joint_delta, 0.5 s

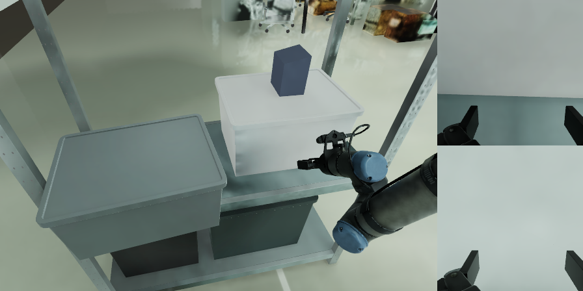R joints -73 -54 -112 -77 81 15, 373 -551 420, 47 -2 -88, -2 -100 1, 87. L joints 33 -114 -137 26 66 21, -92 1069 93, -1 77 -64, 100 0 0, 87. Camera -541 445 761, 14 75 -64, 98 -19 -2

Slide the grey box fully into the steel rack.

L768546423403334736501
